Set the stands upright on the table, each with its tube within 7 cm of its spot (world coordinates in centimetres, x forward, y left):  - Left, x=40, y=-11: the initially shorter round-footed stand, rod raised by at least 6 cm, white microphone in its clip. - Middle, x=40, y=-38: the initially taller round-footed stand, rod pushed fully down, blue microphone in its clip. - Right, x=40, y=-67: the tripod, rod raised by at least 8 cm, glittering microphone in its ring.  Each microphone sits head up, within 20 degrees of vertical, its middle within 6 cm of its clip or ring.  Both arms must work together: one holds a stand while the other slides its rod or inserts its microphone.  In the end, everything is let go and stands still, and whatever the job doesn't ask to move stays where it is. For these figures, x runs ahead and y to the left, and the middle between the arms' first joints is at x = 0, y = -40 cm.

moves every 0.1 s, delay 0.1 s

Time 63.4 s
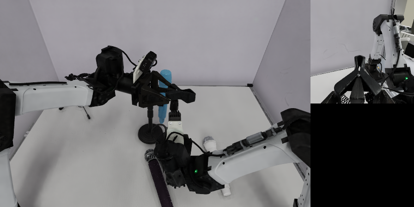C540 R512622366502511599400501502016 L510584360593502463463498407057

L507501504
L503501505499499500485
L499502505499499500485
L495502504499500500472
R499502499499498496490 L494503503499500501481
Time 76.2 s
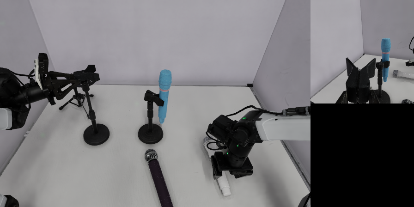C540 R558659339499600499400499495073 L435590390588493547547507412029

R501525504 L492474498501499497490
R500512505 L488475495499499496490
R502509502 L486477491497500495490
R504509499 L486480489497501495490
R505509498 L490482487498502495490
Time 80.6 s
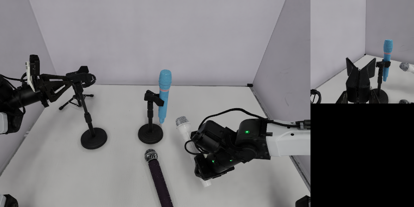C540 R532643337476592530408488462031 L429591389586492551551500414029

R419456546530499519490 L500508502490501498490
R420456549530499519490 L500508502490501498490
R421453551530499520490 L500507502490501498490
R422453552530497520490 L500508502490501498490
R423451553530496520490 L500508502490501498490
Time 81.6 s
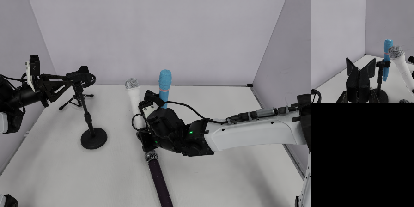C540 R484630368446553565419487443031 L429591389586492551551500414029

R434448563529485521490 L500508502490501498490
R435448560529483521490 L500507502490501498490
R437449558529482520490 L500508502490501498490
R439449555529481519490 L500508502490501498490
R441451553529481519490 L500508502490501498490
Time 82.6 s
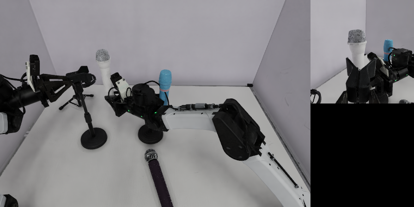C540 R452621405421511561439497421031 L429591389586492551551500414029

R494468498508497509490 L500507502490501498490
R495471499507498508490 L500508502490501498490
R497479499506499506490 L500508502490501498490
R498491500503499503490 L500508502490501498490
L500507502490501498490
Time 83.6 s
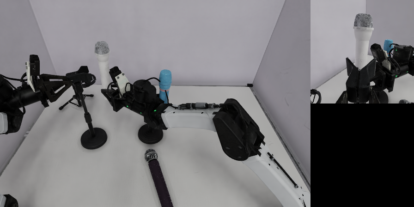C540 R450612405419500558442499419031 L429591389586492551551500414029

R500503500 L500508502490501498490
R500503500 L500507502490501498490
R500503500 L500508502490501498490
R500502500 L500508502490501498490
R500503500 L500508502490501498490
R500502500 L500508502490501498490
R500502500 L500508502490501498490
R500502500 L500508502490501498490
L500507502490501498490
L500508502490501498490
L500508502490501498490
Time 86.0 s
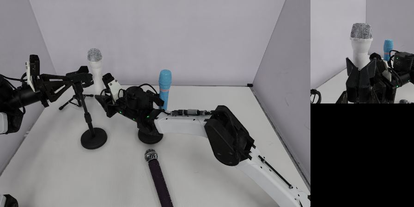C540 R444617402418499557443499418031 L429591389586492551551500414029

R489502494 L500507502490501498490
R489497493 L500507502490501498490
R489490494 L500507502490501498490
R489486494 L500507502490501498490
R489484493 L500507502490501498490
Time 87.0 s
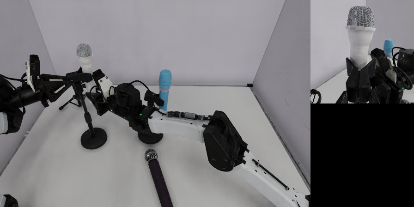C540 R438612399418499558442499418031 L429591389586492551551500414029

R499502499 L500508502490501498490
R499502499 L500508502490501498490
R499502499 L500507501490501498490
R499502499 L500507501490501498490
L500507501491501498490
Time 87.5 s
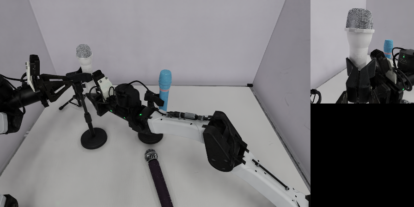C540 R437612399419500558442499419031 L429591389586492551551500414029

L500507501491501498490
L500507501491501498490
L501507501491501498490
R500498500 L501507501492501498490
R500495500 L501507500492501498490
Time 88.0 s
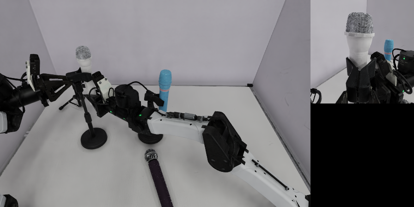C540 R437614399419502558442499419031 L429591389586493551551499414029

R500495500 L501508500493501498490
R500495500 L501507500493501498490
R500496500 L501507500494501498490
R500497500 L501507500494501498490
R500498500 L501507500494501498490
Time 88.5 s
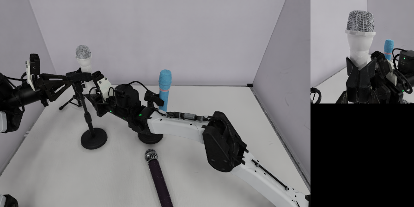C540 R437613399419501558442499419031 L429591389586493551551498414029

L501507500494501498490
L501507500494501498490
R498499498 L501507500494501498490
R496499497 L501507500494501498490
R496499497 L501507500494501498490
R497501497 L501507500494501498490
R499505499 L501507500494501498490
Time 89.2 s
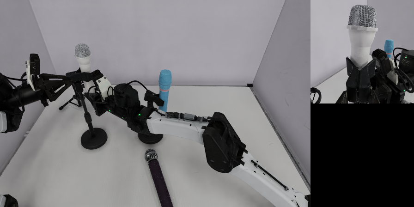C540 R437611399419500559441499419031 L429591389586493551551498414029

R499505499 L501507500494501498490
R499505499 L501507500494501498490
R499505499 L501507500494501498490
R499505499 L501507500494501498490
R499505499 L501507500494501498490
R499505499 L501507500494501498490
R500505499 L501507500494501498490
R500504499 L501507500494501498490
R500504499 L501507500494501498490
R500504499 L501507500494501498490
R500504499 L501507500495501498490
R500504499 L501507500495501498490
R500504500 L501507500495501498490
R500504500 L501507500495501498490
R500504500 L501507500495501498490
R500503500 L501507499495501498490
R500503500 L501507500495501498490
R500500500 L501507499495501498490
L502507499495501498490
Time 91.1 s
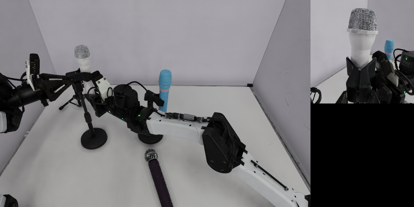C540 R436613398419501559441499419031 L429591389585493552551497414029

L502507499495501498490
L501507499495501498540
L502507499495501498540
L501507499497501499538
L500487502513499503505
L499472502523498506500
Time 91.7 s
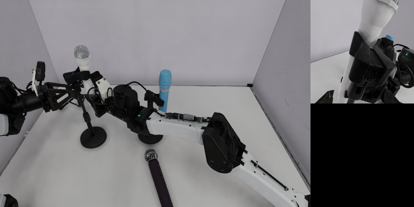C540 R436613398419501559441498419031 L430600388587500549547471417069

L499471502524497506500
L499471502524497506500
L499473501522498505500
L500476500519498504500
L500482499515498503500
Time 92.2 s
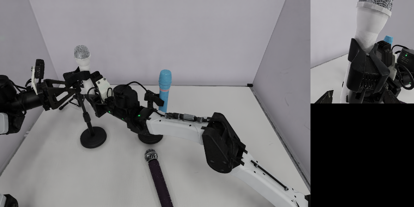C540 R436613398419501559441498419031 L430597389587498549548480415069

L500488499510498502500
L499493500506499501500
L499498501
hold
L499503502
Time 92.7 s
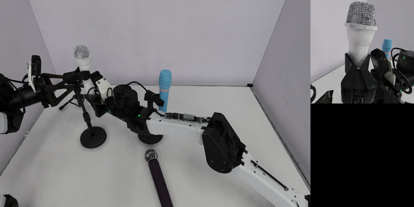C540 R436613398419501559441498419031 L430593388586494550549492413069

L499504502
L499504502
L499504502
L499504502
L499503502
L499503501
L499502501
L500502500
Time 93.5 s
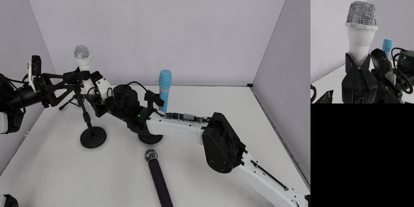C540 R436613398419501559441498419031 L430593389586494550549492413069

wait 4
R500499500501500501520 L485506496499499506500
R500499500501500501520 L470510491500498512500
R516499488501500501532 L465526500501494512500
R532500476500499501514 L469538508503491510500
R545502467495498496516 L479553522502487507500
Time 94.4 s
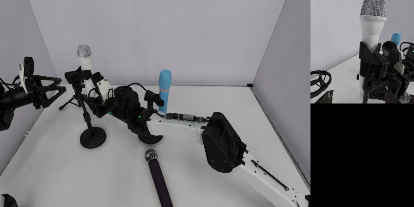C540 R439618397419504559441499419058 L420596390582501557557493418069

R549476464495498499508 L481564533500482505500
R547461467490498497506 L479559542502476505500
R547469469483497492500 L477548547506472506500
R546492471475500486500 L478540550508475507495
R548520471469502479500 L479536552509478507495
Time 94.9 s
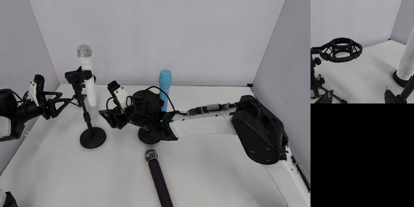C540 R456617385419520555443497418071 L412622404566510574575488435069

R549543470465508475500 L477532555510484506500
R551554470463513473500 L478524558512489506500
R552555470464519473500 L479522558512494506500
R554550470466524473500 L481523555510497505500
R552540468468526473500 L488511536509499505500
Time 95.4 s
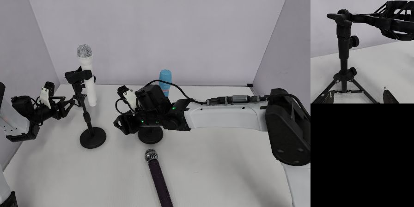C540 R471628376434558547434485426071 L403642426552512585586490449066

R550529468470527475500 L494500517508500504500
R549527471471526474500 L500490502507501504500
R552537471469525472500 L500486500508501504500
R554548468467523468500 L500487500508501504500
R556554464464520466500 L500487500508501504500
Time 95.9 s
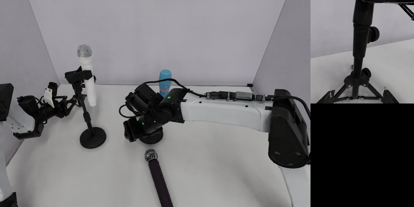C540 R481634367461585536415483449071 L401646433551512585586491450066

R556550461463518466500 L500488500506501503500
R556544460462517467500 L500491499504501502500
R547529467471514474500 L501494499502501502500
R541517477480511481500 L501495499
R533506485488508487500 L501496499
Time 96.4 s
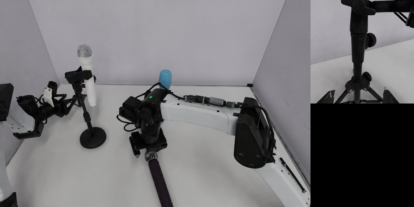C540 R492650357492599507406495466071 L401644433551509586586497449066

R524500491493506491500 L501496499
R520500494495505492500 L500496499
R519500495496505493500 L501496499
R516499496497504494500 L500497499
R512499497498503495500
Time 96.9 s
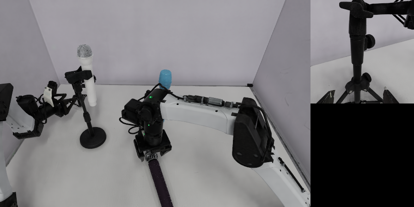C540 R496651355498600501405498470071 L401643433551508586586498449066

R508499498499502497500
R504499499 L500504499
L500504499
L500503500
L500502500
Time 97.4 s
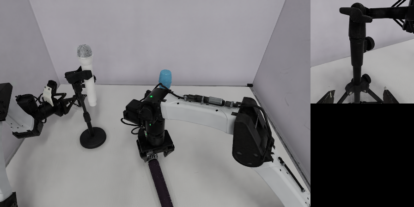C540 R498651354502600499404501473071 L401643433551508585586498449066

hold
hold
hold
R499510500 L503501512500502499500
R499520500 L506501524500505499500
R500520500 L506501524500505499500
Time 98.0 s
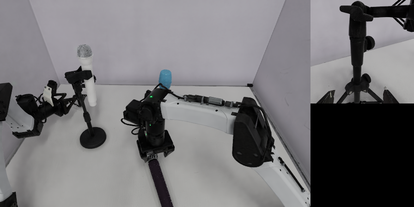C540 R499652354503600499404502473071 L401642434552508585586498448066

R496519502 L511510524498504499500
R493516503502499503500 L514524517494502498500
R494517503501499503500 L518526519494502498500
R495516502 L518523516495501499500
R496515502 L512519512496500499500
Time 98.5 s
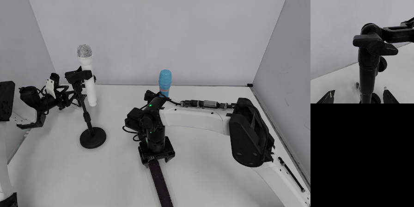C540 R500659353503600498404503473071 L403639442555506583583501445066

R497516502 L506518507496499499500
R498516502 L502518506496498499500
R498516502 L502518505496498499500
R498516502 L502518505496499499500
R498518501 L503517505497499499500
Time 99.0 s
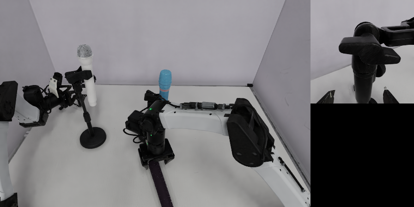C540 R499662354502600499404502473071 L405640443556506583583500444066

R499518500 L503516504497499499500
R499515500 L503510502
R499513500 L502502501
R500512500 L501497501
R500512500 L500496501
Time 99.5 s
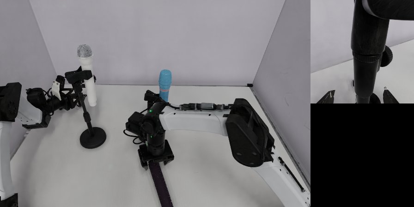C540 R499663354501600499404501473071 L406645444555509583584498445066

R500512499 L500497500
R501512499 L500497500
R502511499 L500498500
R501508499 L500498500
R500503500 L500498500
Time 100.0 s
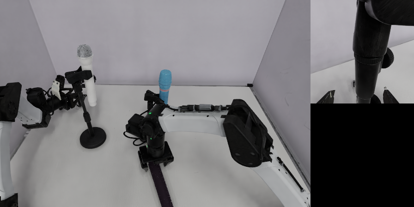C540 R499666354502600499404501473071 L406644444555509583584497445066

L500498500
R499497500 L500498500
R499497500 L500498500
R499498500 L500498500
R499498500
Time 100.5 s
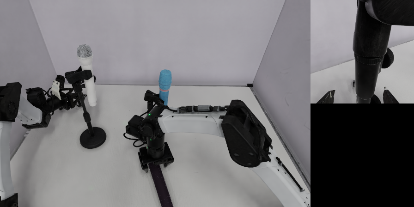C540 R499667354502600499404502472071 L406644444555509583584497445066

R499498500
R499498500 L500498500
R500498500
R499498500
R499498500
R500498500
R499498500
R499498500
R499498500
R499498501
R499498501
R499498501501500500460 L500499500500500500460
R499498501501500500460 L500499500500500500460
R499498501501500500460 L500499500500500500460
R498498500501500501460 L500499500500500500473
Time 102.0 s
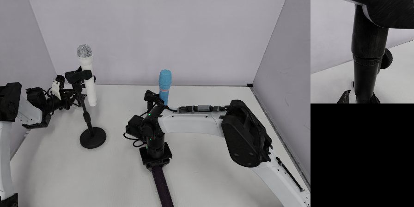C540 R499667354502600499404502472041 L406644444555508583584498445024

R498498501501500501460 L500499500500500500479
R499498501500500501460 L500501499499500500487
L500501499499500500487
L500501499499500500487
R501475500501500501490 L500486500
R502452500 L500472500
R513434503508497505490 L496463490499498500490
